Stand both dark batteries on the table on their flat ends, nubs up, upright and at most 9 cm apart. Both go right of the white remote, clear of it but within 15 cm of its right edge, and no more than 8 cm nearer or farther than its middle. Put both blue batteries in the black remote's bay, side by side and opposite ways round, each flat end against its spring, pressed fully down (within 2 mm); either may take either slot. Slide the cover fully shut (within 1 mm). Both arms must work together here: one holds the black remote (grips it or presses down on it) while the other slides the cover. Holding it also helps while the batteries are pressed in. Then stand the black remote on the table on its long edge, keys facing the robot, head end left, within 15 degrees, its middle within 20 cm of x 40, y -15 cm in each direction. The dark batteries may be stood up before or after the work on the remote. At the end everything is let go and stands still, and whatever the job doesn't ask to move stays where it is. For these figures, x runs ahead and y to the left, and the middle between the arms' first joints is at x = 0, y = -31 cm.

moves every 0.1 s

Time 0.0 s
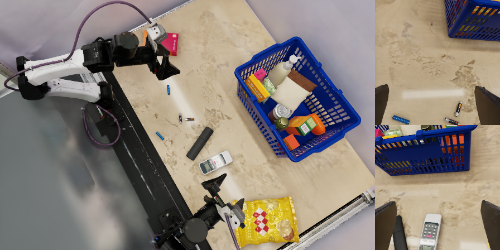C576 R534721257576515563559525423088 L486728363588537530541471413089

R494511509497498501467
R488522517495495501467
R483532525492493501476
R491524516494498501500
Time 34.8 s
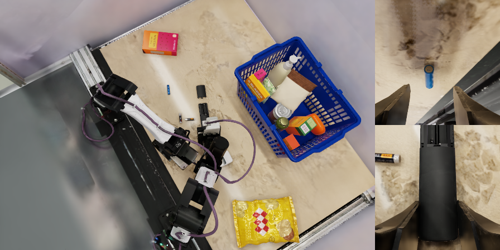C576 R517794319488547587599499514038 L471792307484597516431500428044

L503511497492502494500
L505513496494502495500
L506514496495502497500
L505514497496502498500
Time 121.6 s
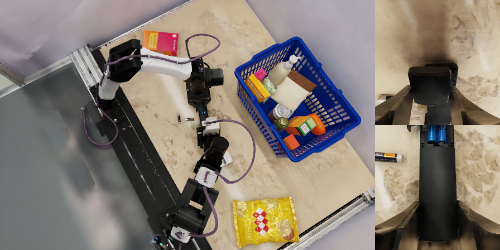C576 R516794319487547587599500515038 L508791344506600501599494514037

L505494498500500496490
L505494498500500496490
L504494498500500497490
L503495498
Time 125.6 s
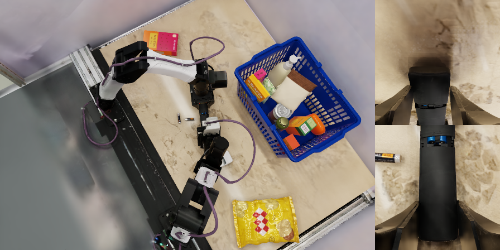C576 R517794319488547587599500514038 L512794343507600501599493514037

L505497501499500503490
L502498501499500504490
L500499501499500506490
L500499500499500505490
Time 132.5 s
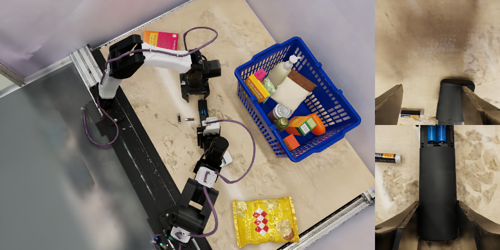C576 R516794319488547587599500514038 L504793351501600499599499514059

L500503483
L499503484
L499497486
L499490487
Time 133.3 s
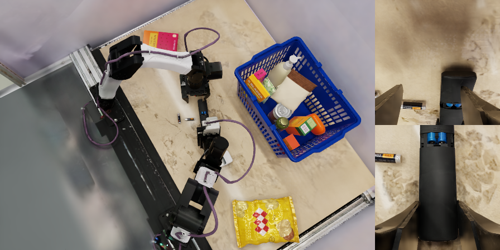C576 R516794319488547587599500514038 L504791349499600500599501514059

L515480488
L513487487
L508493488
L507494490
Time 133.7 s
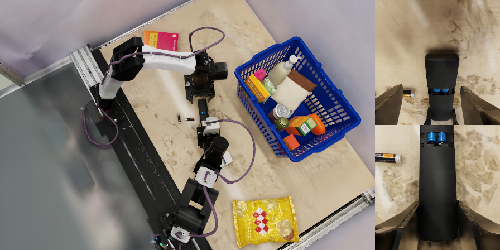C576 R516794319488547587599500514038 L508787347500600500599500513059

L508493490
L510491490
L510491490
L508492491
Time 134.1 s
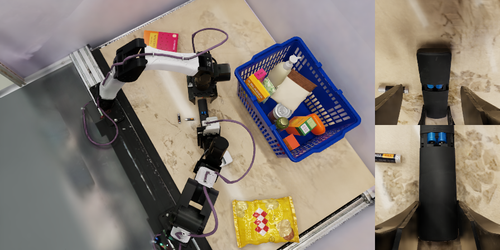C576 R516794319488547587599500514038 L511786346500600500599500513059

L504494492
L502495493
L502495494
L502495494
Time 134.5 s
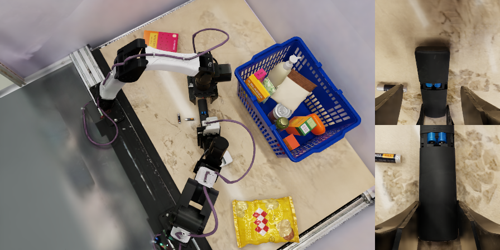C576 R516794319488547587599500514038 L511786346499600500599501513059

L502494494
L502495495
L502496496
hold
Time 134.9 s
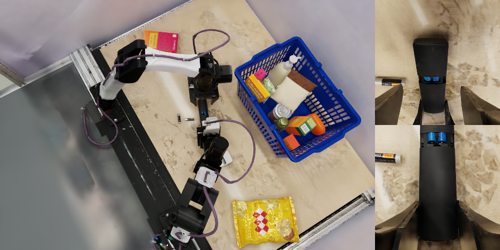C576 R516794319488547587599500514038 L512785344499600500599501514059

hold
hold
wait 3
L491502512
L484504522
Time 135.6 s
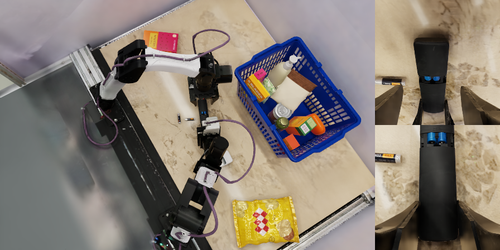C576 R516794319488547587599500514038 L511785344498600499599502514059

L483504523
L483501526
L489494525501501495500
L490492522501502494500
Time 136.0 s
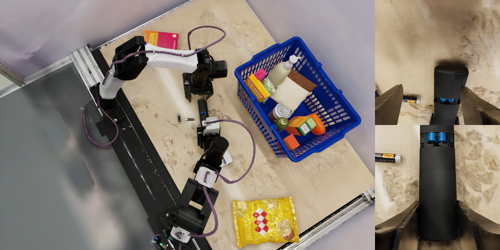C576 R516794319488547587599500514038 L505789350494600499599506516059

L491492520501502494500
L493494516501502495500
L495497513501503495500
L496499510501502495500
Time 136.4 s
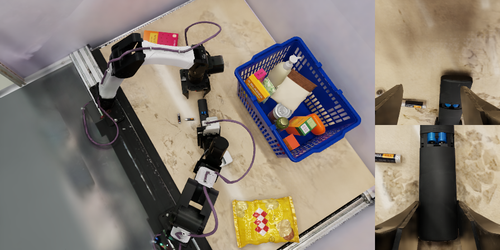C576 R516794319488547587599500514038 L503789354495600498599505515059

L496501510501502495500
L497501510501501495500
L498500510501501495500
L499498510501501495500
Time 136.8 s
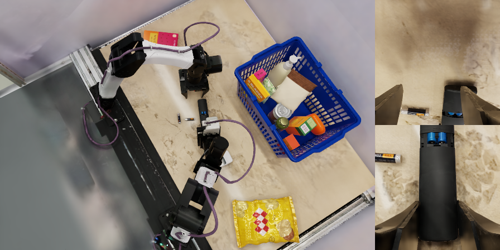C576 R516794319488547587599500514038 L502791355495600498599505515059

L499496508501502495500
L500495507501502495500
L500494506501501496500
L499494506501501496500
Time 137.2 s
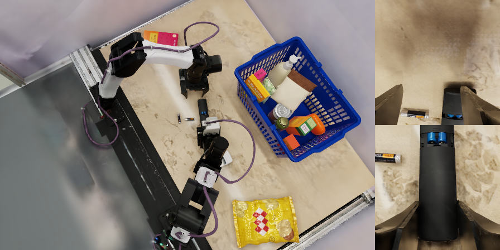C576 R516794319488547587599500514038 L502792355496600499599505514059

L499494506501501496500
L499494505501501496500
L501495504501500497500
L501498502
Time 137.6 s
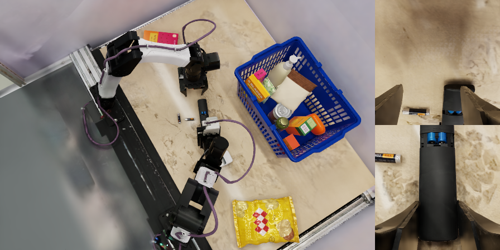C576 R516794319488547587599500514038 L502790356499600499599501514059

hold
L499502500
L499502500
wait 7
L499506500
L499511500
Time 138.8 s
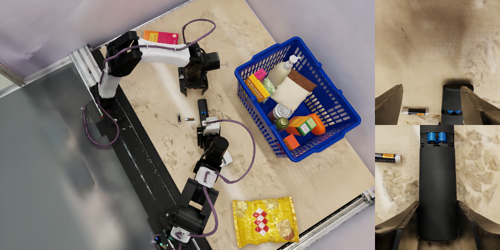C576 R516794319488547587599500514038 L502790356500600499599500514059

L499515499
L501518499
L502515496
L503512493
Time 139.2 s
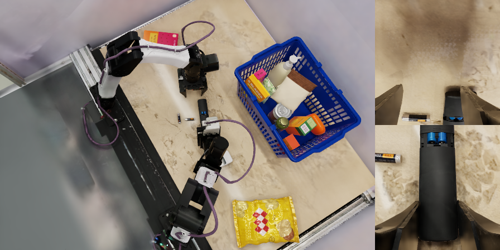C576 R516794319488547587599500514038 L501793356500600499599500514059

L503509490
L503508488
L502508485
L502508484
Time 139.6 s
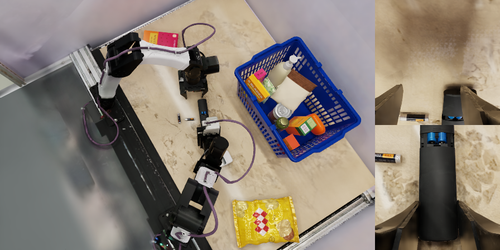C576 R516794319488547587599500514038 L502793354501600500599499514059

L501508484
L501507485
R500495503502500499490 L501507481498500502500
R500491507503500499490 L501506476495500501500
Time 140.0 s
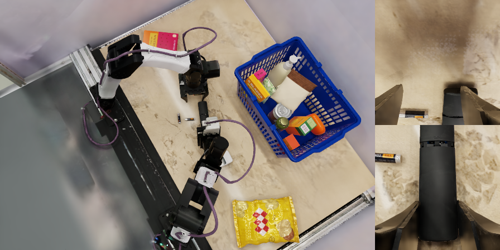C576 R516794319488547587599500514038 L503793351501600500599499514059

R499487510505500498490 L502505472493500501500
R499483514507500497490 L502504467491500501500
R499483514507500497490 L502503469491501501500
R499483513507500498490 L501504473492501501500
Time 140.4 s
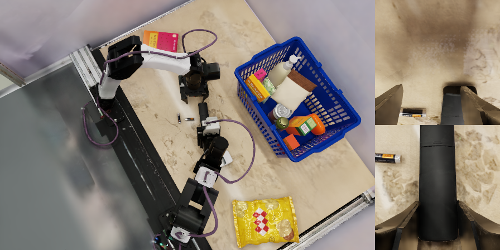C576 R516794319488548587599500513038 L503793350500600500599500516059

R499483513507500498490 L501504474491502501500
R499483513507499498490 L500504474491502501500
R500486510506499498490 L500504482493503501500
R500489508504499498490 L499505488495503501500
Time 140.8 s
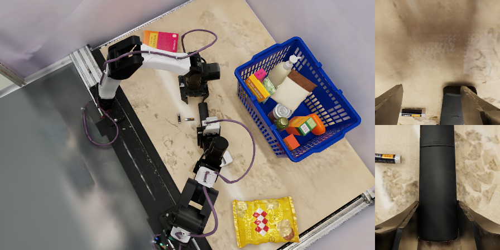C576 R516794319489548587599500513038 L503793350500600500599500517059

R500491506503499499490 L499505493496503501500
R500492506503499499490 L499505494496503501500
R500493505 L499505497497503501500
R500494504502499499490 L498505500498503501500
R500496503 L498506503499503501500
R500497502501499500490 L498506506499503502500
R500498501 L498506508500502502500
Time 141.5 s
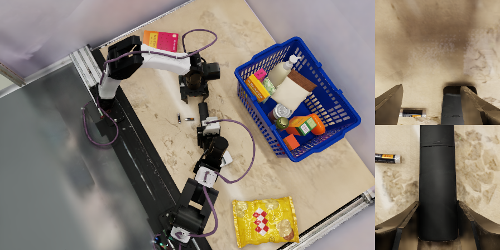C576 R516794319489548587599500513038 L503794350501600500599499515059

R500499500500499500490 L497506510
R500500499 L498505509
L499504509
L499504508
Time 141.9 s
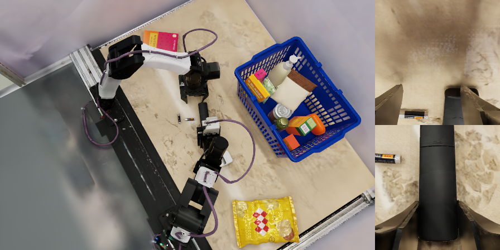C576 R516794319489548587599500513038 L503794350500600499599500514059

L499504507
L499503507
L499503507
L500503506
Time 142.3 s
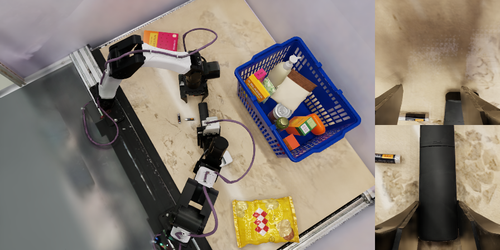C576 R516794319489548587599500513038 L502795351499600499599501514059

L500501504
hold
L502498501
L502498501
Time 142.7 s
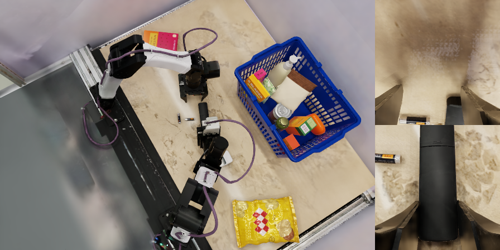C576 R516794319489548587599500513038 L502796352498600499599502513059

L502498501
L502498501
L502498501
L501498500
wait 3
L498485497501502501492
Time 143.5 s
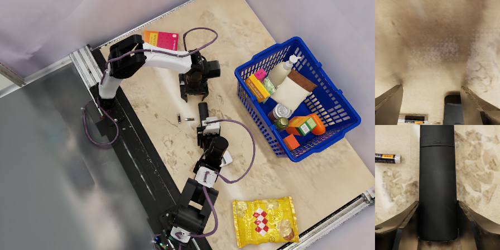C576 R516794319489548587599500513038 L502795352499600499599501513058

L498470494501504501492
L498468494501505501494
L494462489501509501500
L489458481501514503500
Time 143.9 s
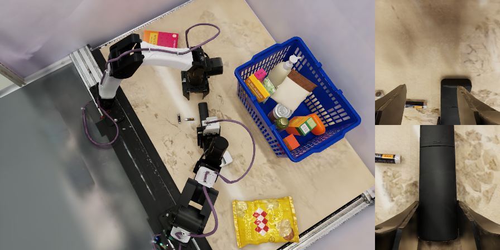C576 R516794319489548587599500513038 L503788351497600499599503510052

L487451475501518503500
L490459479501515502500
R500489500502499500490 L485457476501518503500
R500479500504499501490 L481454474501521505500
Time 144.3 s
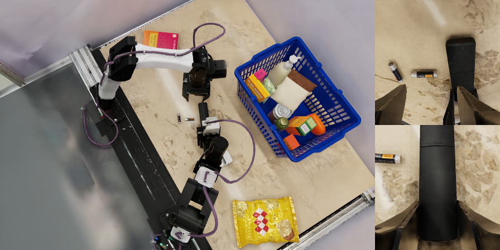C576 R516794319488548587599500513038 L503777345496600499600504495052

R497470501506501495490 L481449468502526505500
R494462503507502488490 L480447464502529506500
R493459508508504480490 L479466475502522507500
R491457516509505473490 L479485487502513508500
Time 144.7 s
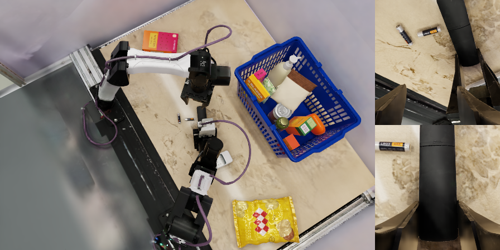C576 R513793315494553584599494510038 L502761335498600501596503472052

R493456520511506469490 L482502498502506509500
R497455522512507467490 L487506501502503507500
R500453521513508466490 L492506501501502505500
R501452522513508465490 L494504501501502503500
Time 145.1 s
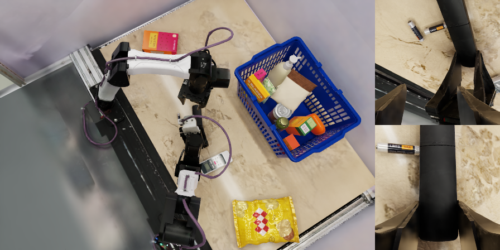C576 R508791316511555583594469509038 L500761335493600502595507469052

R501451522513508466490 L495504500
R500450522514509466490 L496504500
R499450524514509467490 L497504500
R499450526514510467490 L498503500
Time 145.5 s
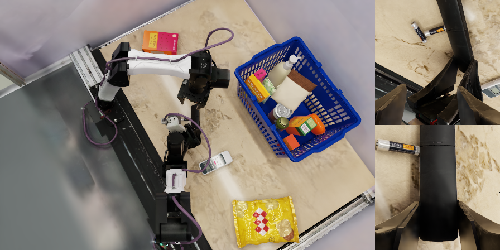C576 R505788316529552580581441508038 L499762335492600503594509468052

R498450527514510468490 L499502500
R497449528514510469490
R495450527514510470490
R493450526513510471490
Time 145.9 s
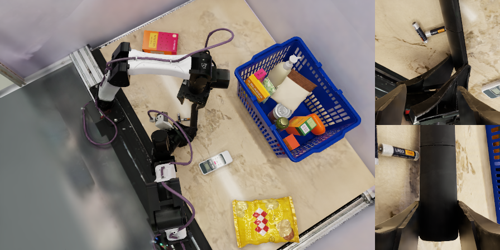C576 R502787318547543577559419509038 L499762335491600503594510468052

R492450525513510472490
R490451524513510473490
R489451524514510473490
R487451523514510474490
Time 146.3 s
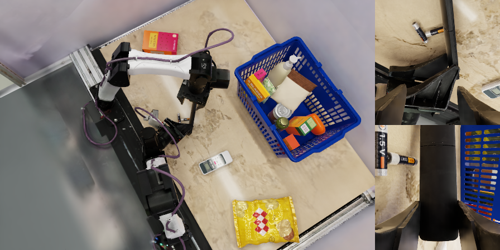C576 R500785320560533573535407513038 L499762335491600503594510468052

R486451521515510475490
R485451519515510476490
R489453516517509484490 L500509500
R492455512519507493490 L500518500
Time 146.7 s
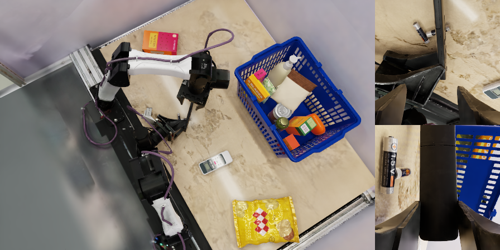C576 R496784323570516570505402517038 L498764335489599503594511468052

R496455509520505500490 L501517500
R496458510521503504490 L507515500500500496500
R495463511520502505490 L511512499500500494500
R494465511520501506490 L510514500500500495500
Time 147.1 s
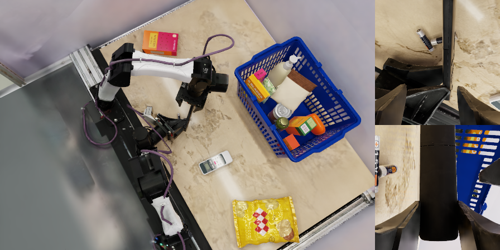C576 R496780323573511568502401514038 L496770335486599503594514468052

R494468510519500506490 L509509500500500495500
R495474507516500505490 L510507499500500494500
R497479504513500505490 L509506500500500495500
R498483503510500504490 L508507500500500495500
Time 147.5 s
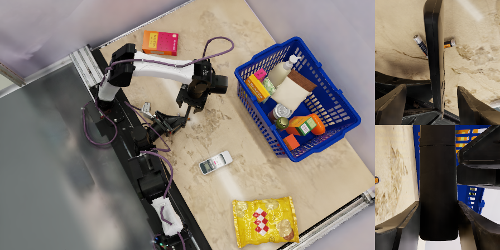C576 R495776325573507568504400506038 L496773335487599503594514468052

R499489502507499503490 L508506500500500495500
R500495502504499502490 L508507500500500495500
L508506500500500495500
R500504501 L508503500500500495500
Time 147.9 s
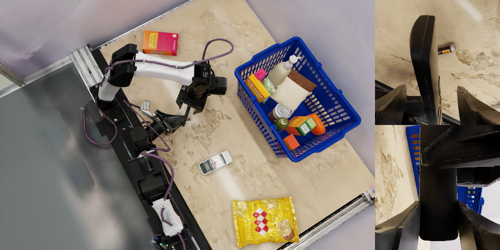C576 R495772325573504568507400499038 L496776335487599503594513468052

R500504501 L508500500500500495500
R499504501 L508498500500500496500
R500504501 L507497500500500496500
R500504501 L507497500500500496500
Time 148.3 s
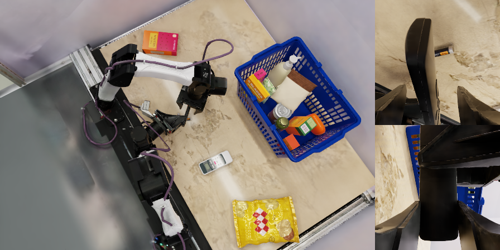C576 R495772325573504568507400498038 L497777335488599503594513468052

R500503501 L506497500500500496500
R500503500 L505497500500500497500
R500503500 L503497500
R500503500 L501496500
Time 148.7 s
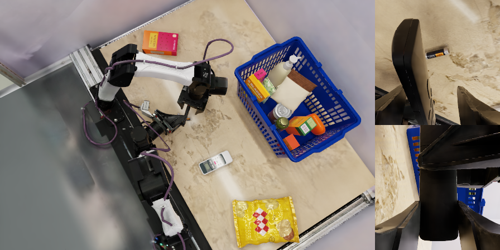C576 R495772326572504569508400498038 L498777335490599503594511468052

R500503499 L501496500500500499460
R501503499 L500496500500500499460
R501503499 L500496500500500499460
R499502500 L502497500499500498484
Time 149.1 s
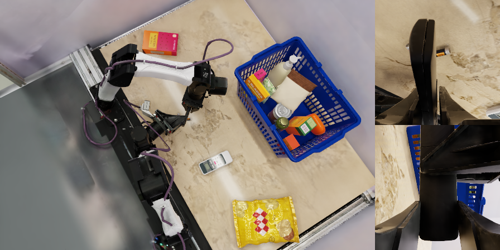C576 R495772325573504568508400498038 L498777335489599503594511468015

R499502500 L502497500500500498486
R500502500 L502497500500500498486
R499502500 L502497499500500499486
R499502500 L502497500
R499502500 L502497500
R500502500 L502497500
R500502500 L501497500
R499502500 L502497500
L502497500
L501497500
L501497500
L501497500
R500502500 L502498500
R500502500499500500525 L500497506499508499490
R500502500499500500525 L497497512499517498490
R492502487499500500524 L496497517499524498490
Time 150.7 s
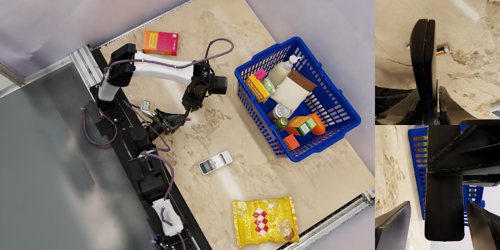C576 R494773326572505570507400500061 L498775336493600503592508461015

R486500472 L493500521499527500490
R487500470 L492506518500521503490
R492501472498500509500 L492507522500521503490
R500498479497499516500 L491507524500523502490
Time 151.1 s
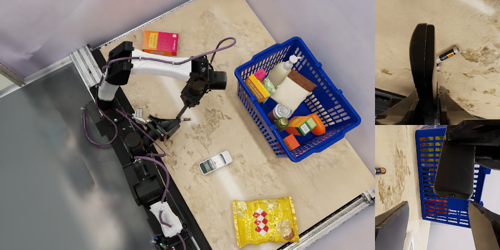C576 R489775320567510573507400507063 L497774340495600504581507442015

R506497486494497522500 L490506524499527502490
R506497494494494525500 L488507524499529502490
R507507499490492526500 L487510523499531504490
R509514501487491525500 L485514522500531505490
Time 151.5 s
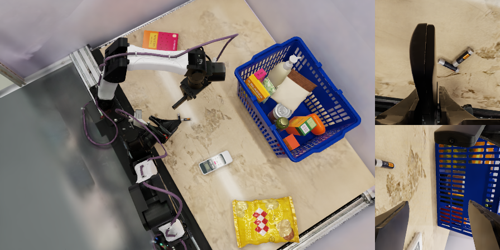C576 R488773319556529578526405516063 L497771347500600505564504423015

R511514503485491525500 L486516522500531506490
R508508506486491525500 L486517522499531506490
R504502510487490523500 L488516523499531505490
R502497513487489522500 L489516524499531505490
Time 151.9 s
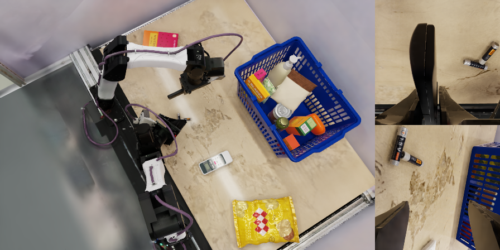C576 R491779320540554574541417538063 L495772353500600505540505408015

R502497512485488519500 L490517523499532505490
R503496512483487516500 L492518522498532505490
R503495511482486512500 L493520522498532506490
R503495510481484509500 L494520522498532506490
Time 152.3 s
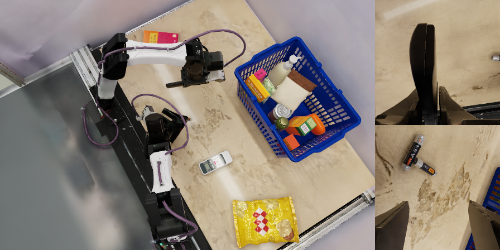C576 R492780323521572566547433558063 L495772360502600506512506401015

R504498509479483505500 L495522521498532506490
R505504507477483502500 L496524521497532506490
R506509505476483499500 L498527521497531507490
R507508503476483498500 L499529521496531507490
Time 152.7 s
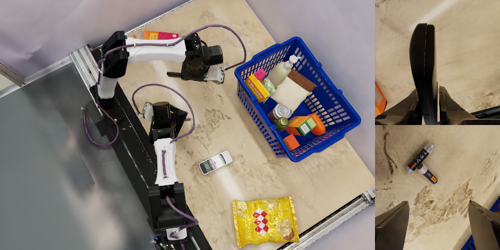C576 R491782326509586551538450578063 L496772367504600507483507402015

R509506502477483496500 L500532520496531508490
R511504502477483495500 L502535520496532508490
R512504501477482494500 L503538519496532509490
R512504500476482494500 L505538519495532508490
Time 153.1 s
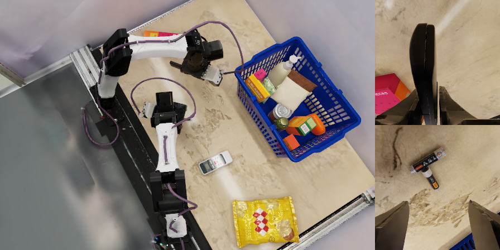C576 R491784329505595532521468592063 L498775374504600507456508410015

R513504499476482494500 L506537519495532508490
R514504498476483494500 L507536519494532507490
R514504497475483494500 L509535519494532506490
R515504495475483493500 L510534519494532506490
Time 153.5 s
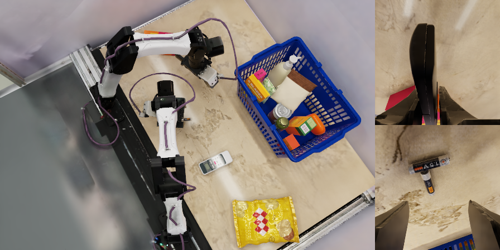C576 R492787332506599512503487599063 L499779381502600506432505427015

R514502493481488495500 L510537516494529505490
R514499489487492496500 L508539511494524505490
R513495488492497497500 L505539507494520505490
R513493494497499497500 L502539502494513505490
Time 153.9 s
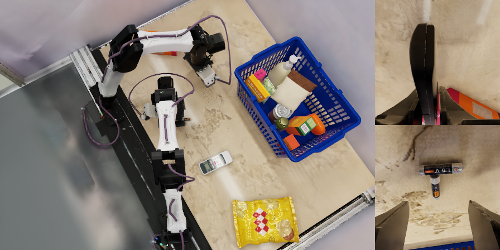C576 R492789329507600500494501600063 L503782387503600506418506444015

R512493499 L499539498494508505490
R512493501 L496539496494505506490
R511493501 L493541494493503507490
R509494502 L490543493493501508490
